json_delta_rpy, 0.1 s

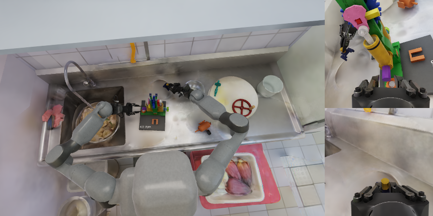R 700 -128 78, 61 61 -51, 71 -70 0, 18. L 504 97 116, 18 -73 -65, -91 12 -39, 36. Camera 75 -44 1285, 34 -2 -94, -10 -100 -2

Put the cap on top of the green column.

{"right": {"position": {"x": 0.2, "y": -0.2, "z": -0.7}, "grip": 0.00}, "left": {"grip": 0.41}}
